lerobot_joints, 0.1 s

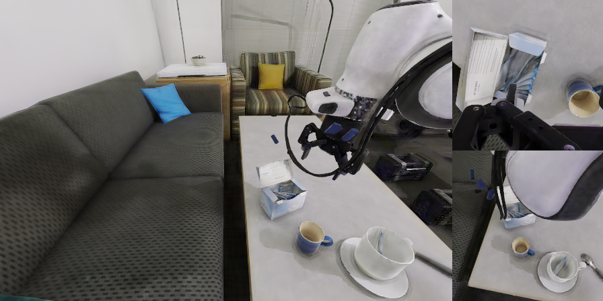R joints -5 60 16 -100 -44 163 -76, 619 160 199, 14 4 -99, -88 -46 -14, 88. Camera 282 464 511, 83 -13 -55, -17 -99 -2
{"j1.pos": -5.1, "j2.pos": 60.1, "j3.pos": 16.5, "j4.pos": -99.8, "j5.pos": -43.6, "j6.pos": 163.1, "j7.pos": -75.7, "grip.pos": 100}

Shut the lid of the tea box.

{"j1.pos": -0.5, "j2.pos": 72.1, "j3.pos": 19.0, "j4.pos": -76.7, "j5.pos": -36.7, "j6.pos": 154.1, "j7.pos": -74.5, "grip.pos": 100}
